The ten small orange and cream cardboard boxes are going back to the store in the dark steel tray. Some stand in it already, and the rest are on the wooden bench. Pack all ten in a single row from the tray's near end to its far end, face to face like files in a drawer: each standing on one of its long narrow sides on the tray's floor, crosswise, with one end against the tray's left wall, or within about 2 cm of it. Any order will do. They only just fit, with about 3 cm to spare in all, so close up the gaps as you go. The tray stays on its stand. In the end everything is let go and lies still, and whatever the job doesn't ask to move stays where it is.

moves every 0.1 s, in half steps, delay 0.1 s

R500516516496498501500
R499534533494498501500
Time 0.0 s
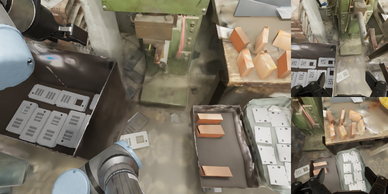C562 R618589314510589545598498480087 L441588347510587547598500479087

R498568567487496501500
R497598596483494502500
R496624622477492503493
R496642638472492504493
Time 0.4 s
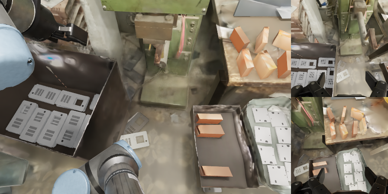C562 R618596321509591541598498482087 L441588347510587547598500479087

R496652649470492506490
R497656655470492506490
R496658657470490506493
R498660659470490506494
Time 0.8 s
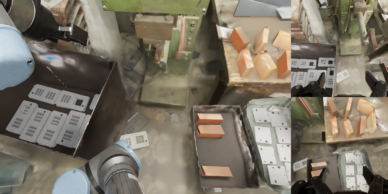C562 R617613338506595530599498485079 L441588347510587547598500479087

R498662659470490506493
R498662659470490506494
R498662659471490504493
R496662659471490504493
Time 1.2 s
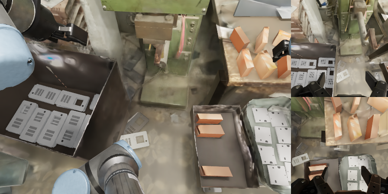C562 R617632357503598518599498490073 L441588347510587547598500479087

R497660655472490504494
R496660649472492504494
R497644616477494503500
R498628585483496502500
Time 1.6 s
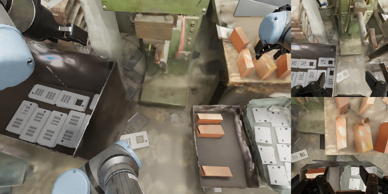C562 R616651376501600506600499494067 L441588347510587547598500479087

R499592553489496502500
R499560531493498503500
R500532516
R500516508
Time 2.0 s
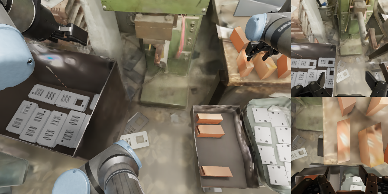C562 R616664384500600500600500496066 L441588347510587547598500479087

R501506504
R499502504
R500500502
hold
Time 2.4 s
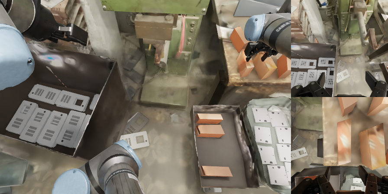C562 R616665384500600500600500496066 L441588347510587547598500479087

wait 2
R501514504
R504528511
R503550513
R505568513500502498500
R504578511
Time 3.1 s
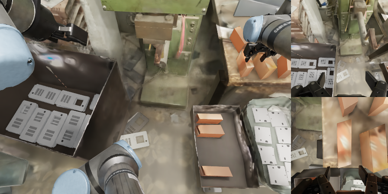C562 R616668385500600500600500496066 L441588347510587547598500479087

R503586505
R502582500
R500576500
R500556498
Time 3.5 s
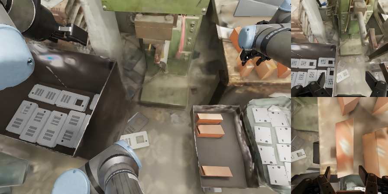C562 R617677387500600500600500495066 L441588347510587547598500479087

R500538498
R500522498500500500460
R500510498500500500460
R500504498500500500460
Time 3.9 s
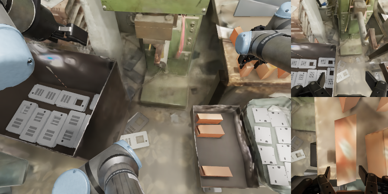C562 R617683387500600500600500495066 L441588347510587547598500479087

R500500498
R500496498500500500460
R498494498500500500461
R498476500500500500461
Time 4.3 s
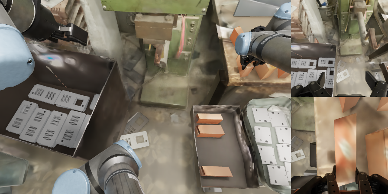C562 R617683387500600500600500495039 L441588347510587547598500479087

R498458500500500500461
R500426500
R499398504
R499390504
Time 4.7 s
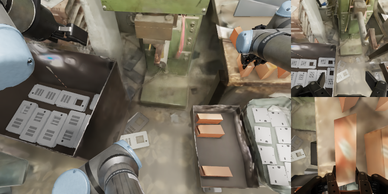C562 R617680386500600499600500495039 L441588347510587547598500479087

R500390502
R500414502
R500440502
R500462502
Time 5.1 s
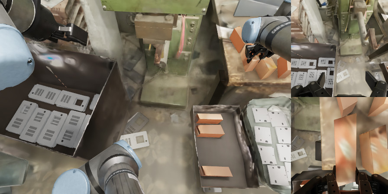C562 R617668386500600500600500495039 L441588347510587547598500479087

R500476502
R500484502
R500488502
R500492502
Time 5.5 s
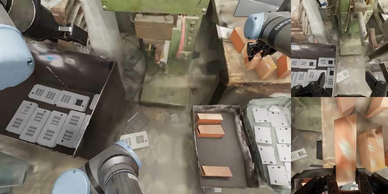C562 R617665386500600500600500495039 L441588347510587547598500479087

hold
hold
hold
R500504500
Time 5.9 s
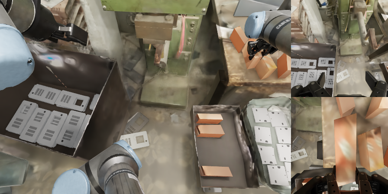C562 R617664387500600500600500495039 L441588347510587547598500479087

R500504500
R500504500
R500504500
R500504500
R500504498
R500504498
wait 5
R493494478500492500490
R485490456500486500490
R473486410502468500490
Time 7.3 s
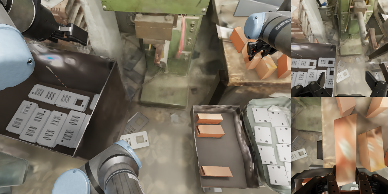C562 R617665386500600500600500495039 L441588347510587547598500479087

R461480371502452500490
R454488334503434503490
R449494311503418503490
R449502294503408503490
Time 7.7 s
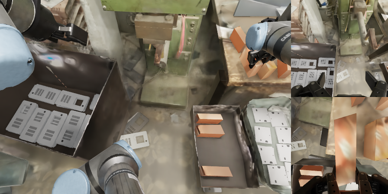C562 R613663372500600500599500513039 L441588347510587547598500479087

R449508286503402503490
R447510282503400503490
R447512282503398503490
R447514282503398503490
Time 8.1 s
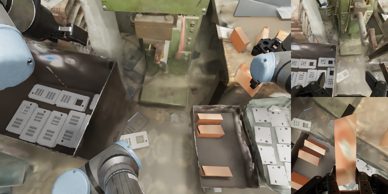C562 R607664347498600501586501551039 L441588347510587547598500479087

R447514282504398501490
R447526286504398501490
R448534290504400501490
R447564310503408503490
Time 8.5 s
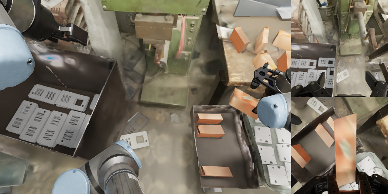C562 R600666320497600501557500582039 L441588347510587547598500479087

R447588331503416503490
R448616364503430503490
R450636391502442502490
R451648416502452500490
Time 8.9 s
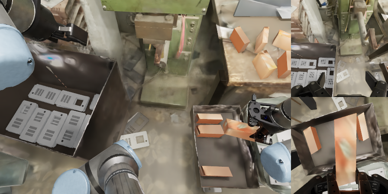C562 R594675300496600501525500597039 L441588347510587547598500479087

R454654431502460500490
R459640444502468500490
R465622453502474500490
R479584467500482500490
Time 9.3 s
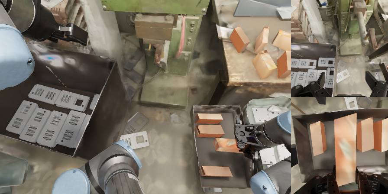C562 R588693291495600501507499600039 L441588347510587547598500479087

R486554479500488500490
R494528489500494500490
R497514493
R498506498
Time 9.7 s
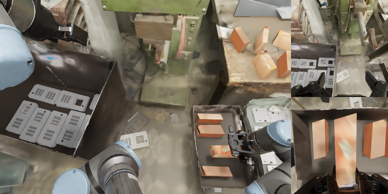C562 R586701288495600501502499600039 L441588347510587547598500479087

hold
hold
hold
hold
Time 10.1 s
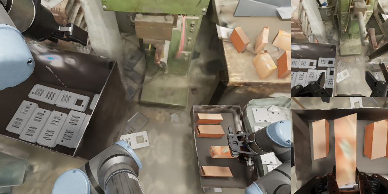C562 R586702287495600501501499600039 L441588347510587547598500479087

hold
R495514497500502500490
R487530493500506500490
R479560491500506500490
R475582491500508500490
R475598492500506500490
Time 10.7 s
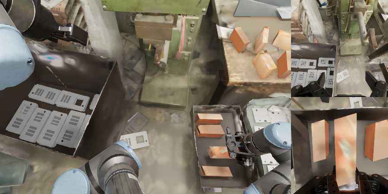C562 R584705287495600501503499600039 L441588347510587547598500479087

R477608495
R480608496
R482606498
R486594497
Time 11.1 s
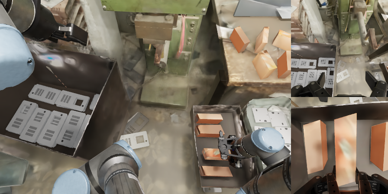C562 R581718287495600501505499600039 L441588347510587547598500479087

R488580499
R492556500
R494536499
R498520500500500500517
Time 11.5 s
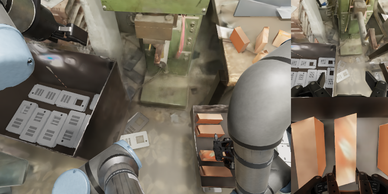C562 R580728286495600501505499600039 L441588347510587547598500479087

R498510500500500500517
R500504502500500500517
R500502502500500500517
R500502502500500500515
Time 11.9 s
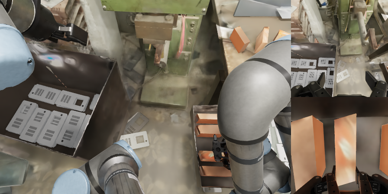C562 R579729286495600501505499600048 L441588347510587547598500479087

hold
hold
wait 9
R510478500 L495516485494494501500
R521458498 L488532471488490499500
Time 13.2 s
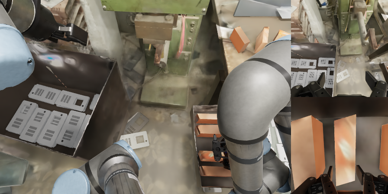C562 R579730287495600501505499600056 L441588347510588547598500479087

R524410503500506500500 L476568440476478499500
R523370507500510500500 L466598413466470499500
R518332512500514500500 L455624388455460498500
R515306514500518500500 L451642370449454499500
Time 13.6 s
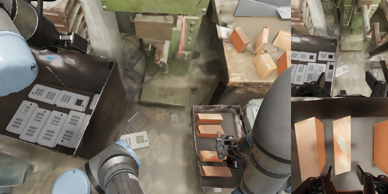C562 R582720287495600502507499600056 L439594341507591540599499486087

R519292525498524500500 L459652358446450496500
R525280536498528500500 L471658352444446496500
R542280562498540500500 L500660352446444492500
R559282585498548500500 L524660354447442488500
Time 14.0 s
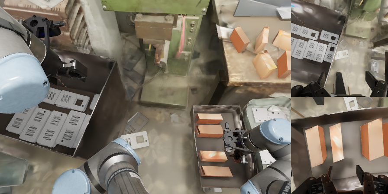C562 R583700291495600502514499599056 L434612325502598520600496507087

R582308614498560500500 L559654361454442484491
R595344635498566500500 L588648368457442480491
R607390655498570498505 L618636381465444480486
R617426669497574497505 L640626392470446477486
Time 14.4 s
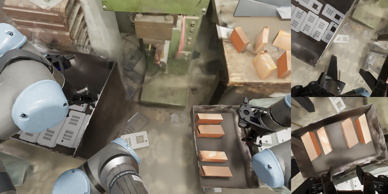C562 R591677304496600502537500593056 L440631308506600501595494532083

R621454678497574497507 L657618401475448476489
R625470685497576497507 L668612406478450477491
R627480687496576499505 L673608409479450475490
R598488642498558500500 L634580431485462482490
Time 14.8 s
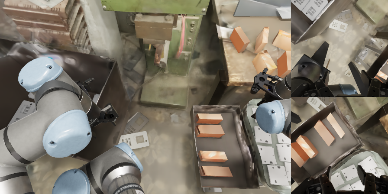C562 R605670324497600502563500577061 L458645296516598493584490553071

R569494597498540500500 L590554452488474487495
R539498554500522500500 L551530472493486492495
R521500527500510500500 L526516485497492497500
R510502512 L511508494
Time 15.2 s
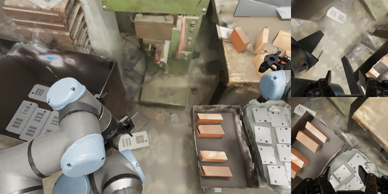C562 R614668338498600502577501564064 L471653289523597490576488564064

R505502507 L507504497
hold
hold
hold
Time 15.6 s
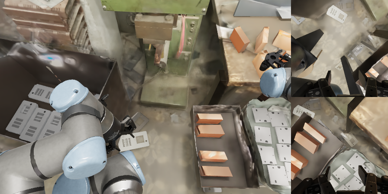C562 R615669339498600502578501562064 L472654289524597490575488565064

hold
hold
hold
hold
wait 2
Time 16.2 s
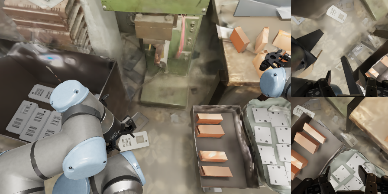C562 R615669340498600502578501563064 L472654289524597490575488565064

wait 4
R509498514500508500500 L518510504498496498500
R520498529498514500500 L537518510497492495500
R542494562498526500500 L577538523494486490494
R560494589498538498500 L612556533490478488494
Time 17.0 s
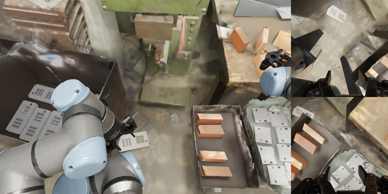C562 R616668341498600502579501561064 L473655290524596490574488566064

R579492618498548498500 L645572530487470485489
R591490637498556498500 L669584525485464482489
R599490648497560497500 L682592501482460480489
R603488656497564497500 L687598479480456477490
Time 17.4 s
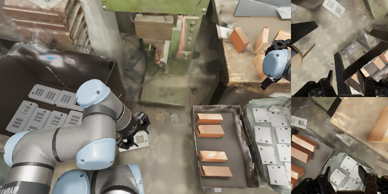C562 R624667354499600501589500546064 L489662294531594489565487575056

R602494651496562499505 L682598446481452475490
R599500647498560500505 L676598418479450475491
R579518616498548500506 L663594390479450475492
R561534585498536500506 L651590371479450475492
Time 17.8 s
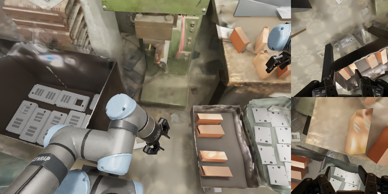C562 R635666372500600500598500521066 L511674290542590489548488587046

R539532554498522500500 L638586364479452475493
R524526530498514500500 L605564384484464480493
R513516515500508500500 L597562386484464480500
R507510508 L576548404487472485500
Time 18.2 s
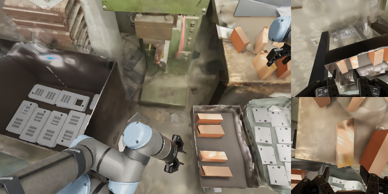C562 R641669380500600500599500510070 L527684277552585492530491595039

R503506503 L581558403487472485500
R503504503 L564548422488478487500
L577566412488474487500
L585584410488474487500
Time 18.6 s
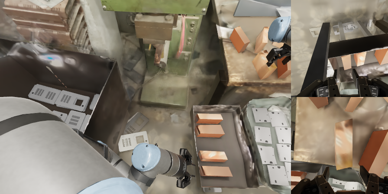C562 R642670381500600500600500508070 L537691267558581494518495598037

L594602406489474485500
L586600414490478488500
L574592426492482490500
L548566447495488493500
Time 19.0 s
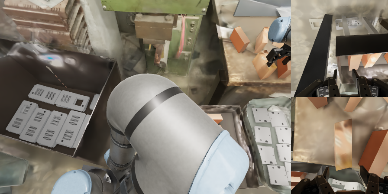C562 R642670381500600500600500508070 L547702257562578497507498600037

L530542466497494495500
L516522481
L508510490
L503504495
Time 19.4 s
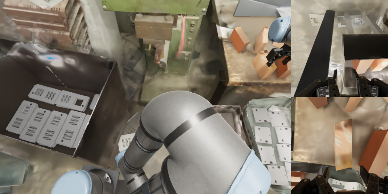C562 R642670381500600500600500508070 L552708252564577498504500600037

hold
hold
hold
hold
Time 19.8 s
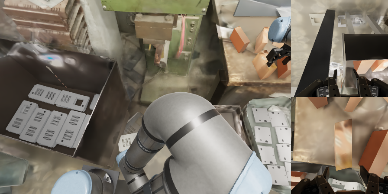C562 R642670381500600500600500508070 L552709252564576498504500600037

hold
R496514499 L516508501500498500500
R494530499 L534516503500496500500
R494552499 L552532505
R496572499 L564548506
R498580500 L563554503
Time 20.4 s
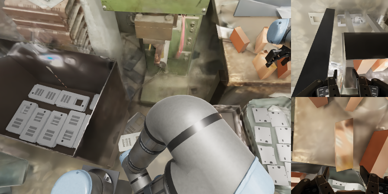C562 R641673381500600500600500508070 L556710252565576498503500600037

R498580500 L559558503
R498562500 L543544501
R498542498 L527530500
R500524498498502500460 L514518501500498500463
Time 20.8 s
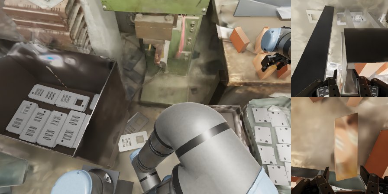C562 R641681381500600500600500508070 L563716252565576499502500600037

R500512498498502500460 L506510499500498500463
R500506500498502500460 L502504500500498500463
hold
R500500500500500500460 L502500500500500500478
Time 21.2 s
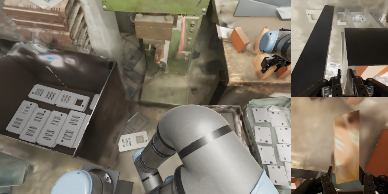C562 R641683380500600500600500508051 L564718252565576499502500600014

R498500500500500500460 L502500502500500500493
R498480500500500500460 L502500502500500500495
R498462500500500500460 L500500502500500500495
R500430500 L500500502500500500495
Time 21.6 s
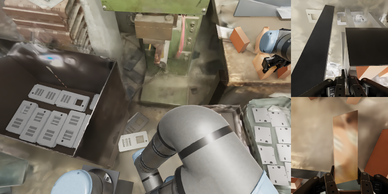C562 R641682380500600500600500508046 L564718252565576499502500600005

R502404502
R502396502
R500396502
R500422502
